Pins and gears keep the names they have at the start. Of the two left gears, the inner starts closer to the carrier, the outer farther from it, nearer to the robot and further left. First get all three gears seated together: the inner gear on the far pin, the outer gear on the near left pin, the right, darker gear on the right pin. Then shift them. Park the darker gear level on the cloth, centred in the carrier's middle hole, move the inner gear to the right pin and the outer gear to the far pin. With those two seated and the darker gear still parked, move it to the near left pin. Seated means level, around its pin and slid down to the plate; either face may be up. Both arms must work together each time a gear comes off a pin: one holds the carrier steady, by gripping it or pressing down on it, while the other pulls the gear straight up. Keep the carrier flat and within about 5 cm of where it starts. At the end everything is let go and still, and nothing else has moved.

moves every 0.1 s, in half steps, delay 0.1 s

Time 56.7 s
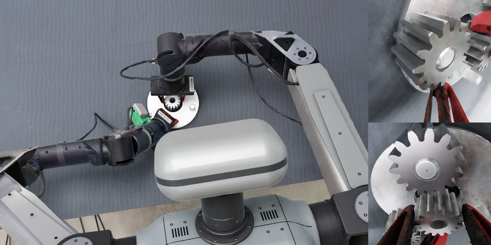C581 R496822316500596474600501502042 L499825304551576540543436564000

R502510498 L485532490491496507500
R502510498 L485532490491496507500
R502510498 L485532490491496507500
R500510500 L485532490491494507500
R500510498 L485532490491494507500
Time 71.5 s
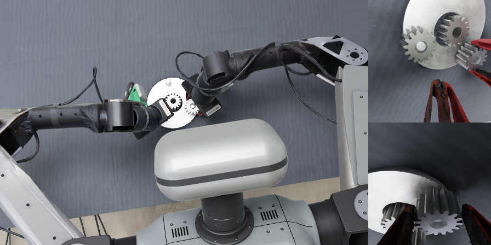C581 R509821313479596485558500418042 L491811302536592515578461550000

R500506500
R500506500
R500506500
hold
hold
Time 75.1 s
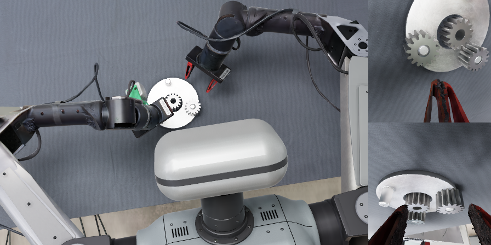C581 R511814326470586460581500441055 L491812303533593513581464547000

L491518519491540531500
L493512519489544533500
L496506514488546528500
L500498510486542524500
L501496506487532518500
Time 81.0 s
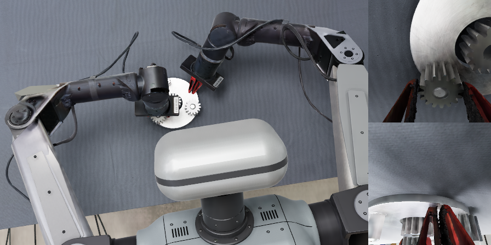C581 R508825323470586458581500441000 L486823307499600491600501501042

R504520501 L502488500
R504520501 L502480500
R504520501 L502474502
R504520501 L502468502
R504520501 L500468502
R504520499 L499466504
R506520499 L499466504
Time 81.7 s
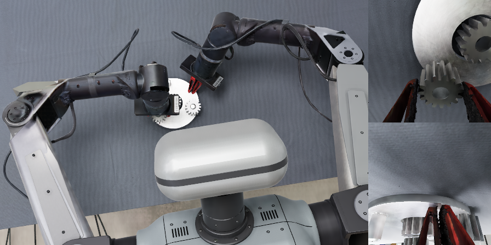C581 R508825323469586458581500441000 L486819307499600490600501501042

R506520499 L500470514
R506520499 L501472522
R506520499 L498478524
R506508499 L500484526
R506496499 L500488526
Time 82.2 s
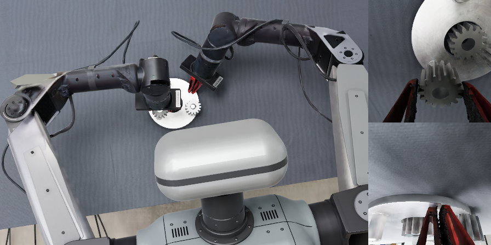C581 R508825323469586458581500441000 L488814309500600491600500501042

R504484499 L500490528
R504482499 L499490522
R509476507 L498492524
R514472514 L500492526
R518468515 L501492531
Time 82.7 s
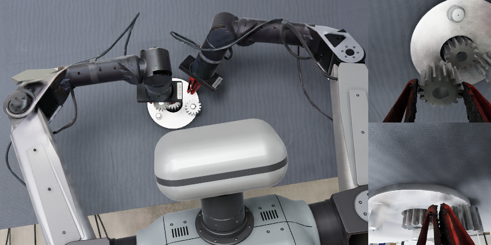C581 R507823322469586459581501441000 L489813314500600491600500501042

R515476510 L499490522
R518480513 L499492522
R522482516 L498494524
R527480520 L500494528
R522484517 L501492522
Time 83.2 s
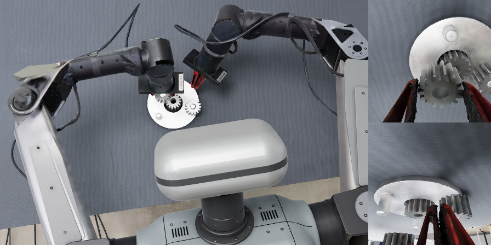C581 R510818325469586459581500441000 L490813319500600491600500501042

R522484517 L501492522
R524484518 L500494524
R527484522 L500494528
R525486520 L499494522
R523490520 L499496520
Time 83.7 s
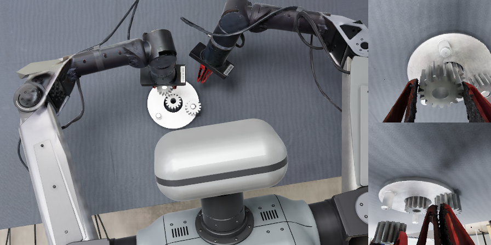C581 R513815328469586459581501442000 L491813324500600491600500501042

R523490520 L499498518
R523490520 L499500520
R522490517 L499500518
R520492517 L498498516
R516492513 L498498510
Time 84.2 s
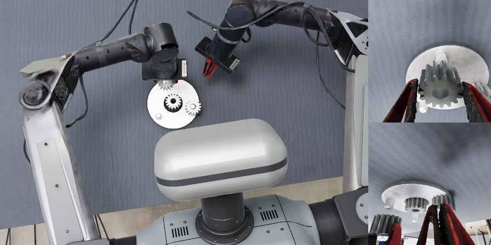C581 R517813331469586459581501442000 L491814328500600491600500501042

R516492513 L497498508
R516494513 L495498503
R516494515 L495498503
R516494513 L495498503
R515494510 L495496503
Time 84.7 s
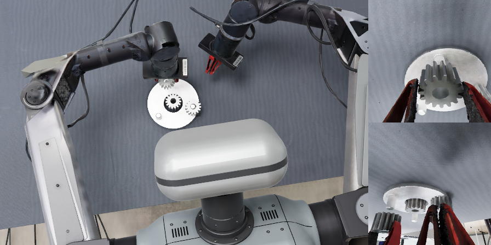C581 R519812333469586459581501442000 L492814328500600491600500501042

R515494510 L495496503
R513494510 L495498503
R513494510 L497498504
R513494510 L498498502
R513496510
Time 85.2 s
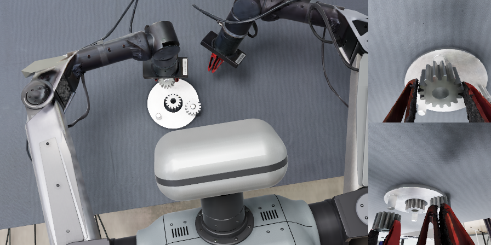C581 R520811334469586459581501442000 L492814329500600491600500501042

R513496510
R511494508
R511494508 L500500502
R511494508
R509496505 L502502500
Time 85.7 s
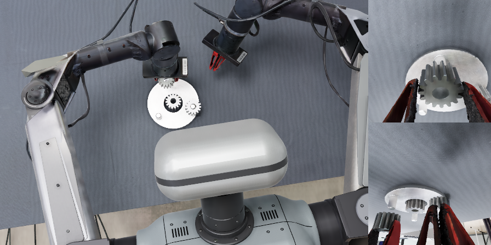C581 R521811335469586459581501441000 L492814329500600491600500501042

R509498505 L502504500
R507498505 L502506500
R507498505 L502506500
R505498505 L502506498
R504498503 L504508499
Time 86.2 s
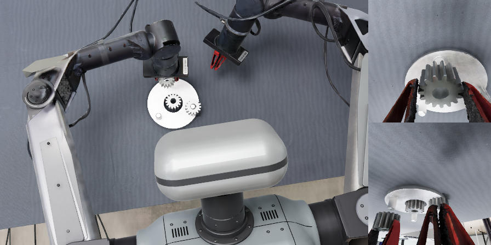C581 R522811336470586459581500441000 L492814329500600491600500501042

L504508499
L502506498
L502504498
L502504500
hold
L502504498
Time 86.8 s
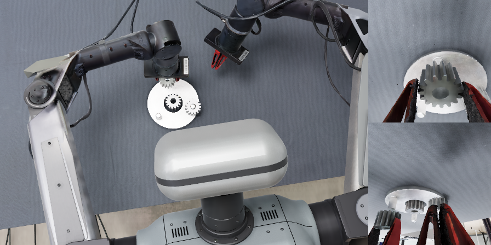C581 R523810336470586459581500441000 L492815329499600491600501501042

hold
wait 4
L502502498
L502506498
L502510498
L500510498
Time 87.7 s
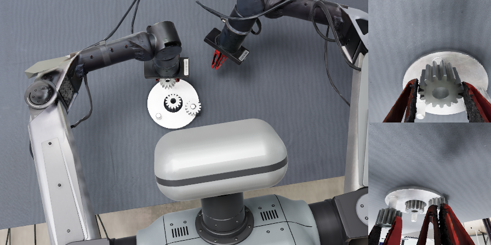C581 R523810336470586459581500441000 L492816329499600490600501501042

L500508500
L500508502
L500510502
L500512502
L500512498
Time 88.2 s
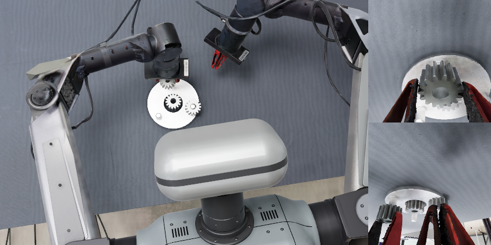C581 R523810336470586459581500441000 L492818329499600491600501501042

L500510500
L500510500
L502510500
L502510500
L502508498
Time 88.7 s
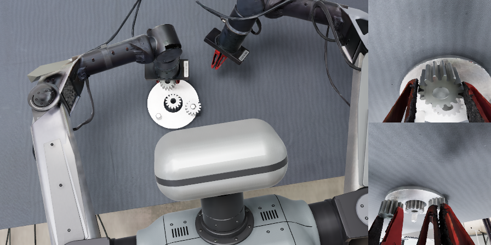C581 R523810336470586459581500441000 L492820329499600491600501501042

L500506498
L502506500
L500506500
L500506500
L502506498
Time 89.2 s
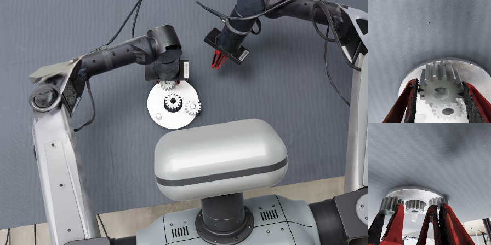C581 R523810336470586459581500441000 L492822329499600491600501501042

L500506500
L500506500
L500506500
L502506500
L502508498
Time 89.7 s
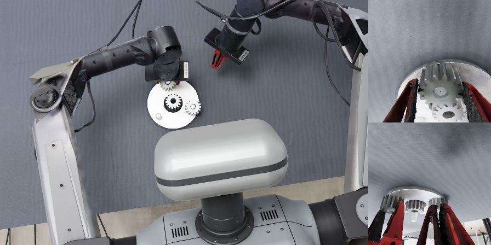C581 R523810336470586459581500441000 L492823329499600491600501501042

L502506498
L500504498
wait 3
R500500500500500500540 L502500500498500498514
R500500500500500500540 L502496500498500498514
R500500500500500500540 L500484500500498500513
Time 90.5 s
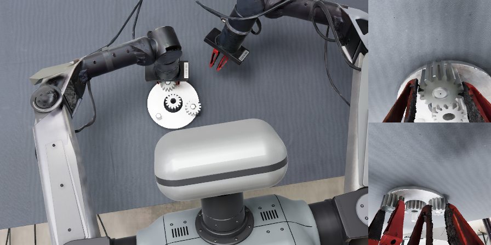C581 R523810336470586459581500441020 L493823329500600491600500500048

R500500500500500500526 L498474500
R500500500500500500513 L498466502
L499470492498492500500
L501476480496484499500
L499486480496486499500
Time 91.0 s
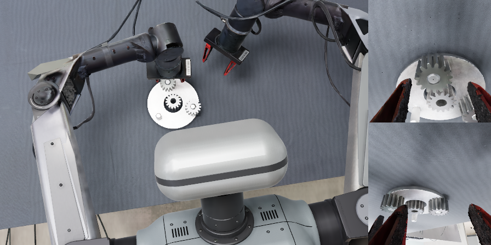C581 R523810336470586459581500441055 L494818329501600490600499505055

L497492479494486501500
L500492474494482501500
L500494476496484501500
L500498474496486499500
L500500472494482499500
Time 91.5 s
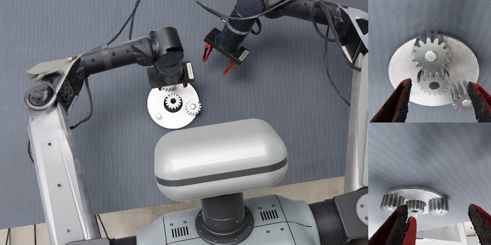C581 R523810336470586459581500441055 L496816324503599487598499518055

L500500474494484499500
L500506476494486499500
L502510476494486499500
L502512474494484499500
L501508482496490499500
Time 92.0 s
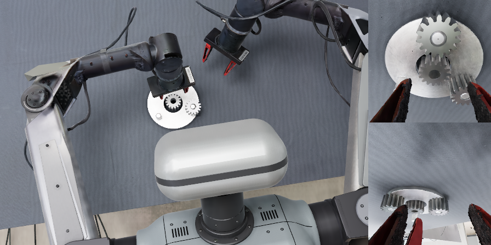C581 R523810336470586459581500441055 L497816319505599485595500532055

L498512490
L497516495
L497514495
L496514497
L496514499
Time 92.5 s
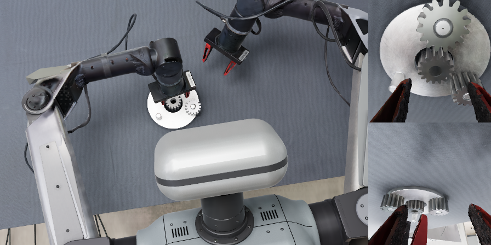C581 R523810336470586459581500441055 L497818316506598483594500534055

L496516499
L498514498
L498514500
L498512500
L496512499
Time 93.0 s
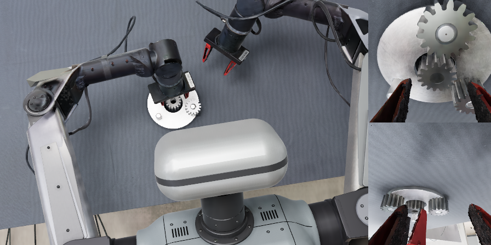C581 R523810336470586459581500441055 L497821317506598483594500534055

L496510499
L496510499
L496510499
L498510500
L498508500
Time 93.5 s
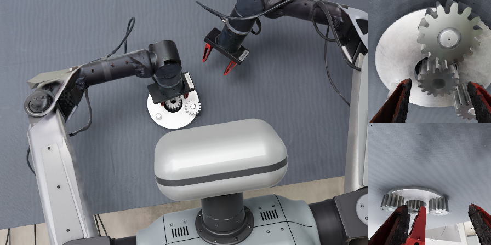C581 R523810336470586459581500441055 L497823317506598483594500535055

L498508500
L498508498
L498508498
L498508498
L500508500
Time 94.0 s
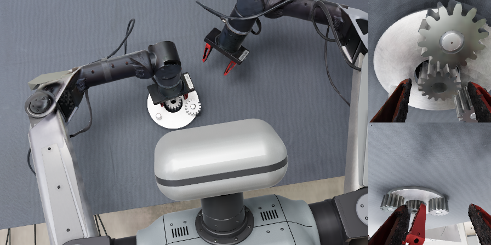C581 R523810336470586459581500441055 L497824316506598483594500535055

L500508500
L500508500
L500508498
L498508498
L498506498
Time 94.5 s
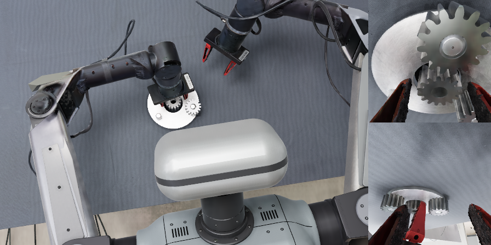C581 R523810336470586459581500441055 L496825317506598483594500535055

hold
hold
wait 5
L500500500500500500460
L500500500500500500460
L500500500500500500460
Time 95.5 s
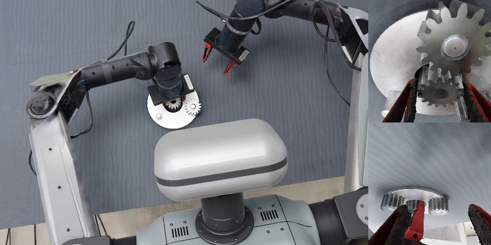C581 R523810336470586459581500441055 L496826316506598483594501535042

L500500500500500500460
L500500500500500500460
L500500500500500500460
L500492500
L500486500
L500478500
L500470502
L502462502
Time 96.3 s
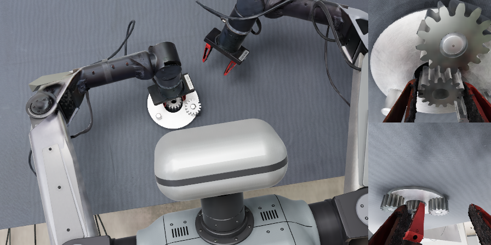C581 R523810336470586459581500441055 L497825316506598483594500535042

L500460502
L498458502
L496458501
L485460494
L476462484
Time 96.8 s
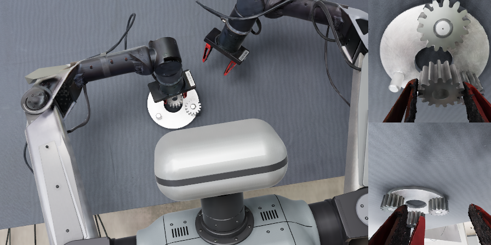C581 R523810336470586459581500441055 L497818317507598483594500535042

L469474479
L469484481
L472488482
L480490487
L482492487
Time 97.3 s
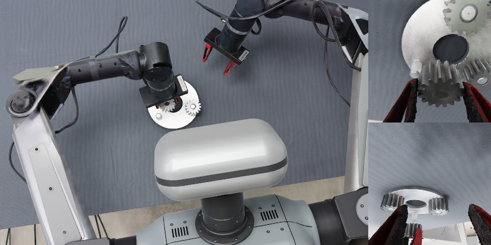C581 R523810336470586459581500441055 L493813313507598483594500535042

L482494487
L480494487
L480496487
L484496487
L486498488
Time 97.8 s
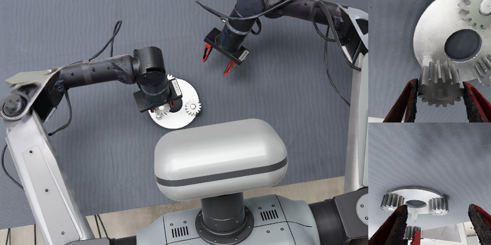C581 R523810336470586459581500441055 L489813309507598483594500535042

L485500490
L487502490
L487500490
L489498490
L489498492
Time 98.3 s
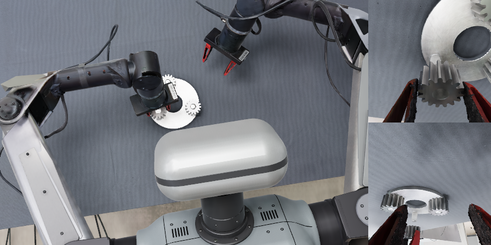C581 R523810336470586459581500441055 L487814307507598483594500535042

L491500493
L491500493
L491498493
L493498495
L494498497
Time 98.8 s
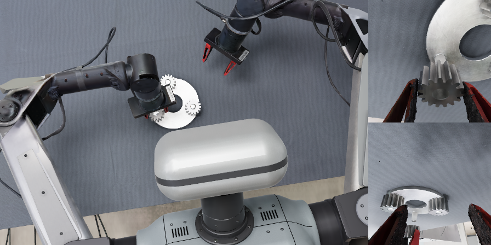C581 R523810336470586459581500441055 L486815306507598483594500535042

L499500496
L498500498
hold
L500498498
L502500500
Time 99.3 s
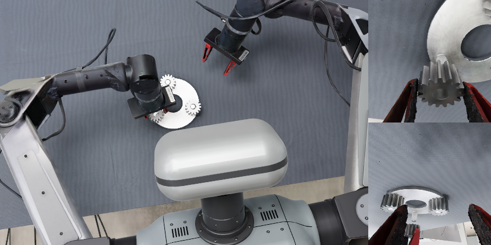C581 R523810336470586459581500441055 L485815306507598483594500535042

hold
L500500500
L500500500
L502500500
L502500500
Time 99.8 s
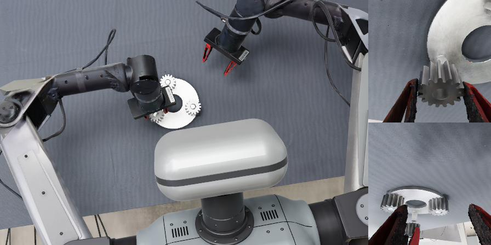C581 R523810336470586459581500441055 L485816306507598483594500535042

hold
hold
hold
hold
hold
hold
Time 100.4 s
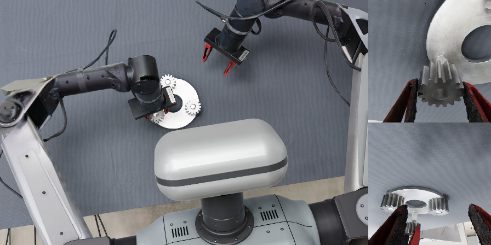C581 R523810336470586459581500441055 L486816306506598482594500535042

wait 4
L506502499
L510504498
L509506497
L505510497
L500510498
L501510496
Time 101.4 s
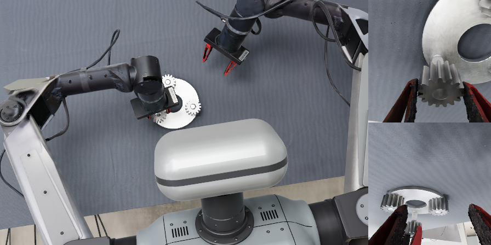C581 R523810336470586459581500441055 L487817306506598483594500534042

L500510498
L500512498
L500514498
L501514496
L501514496
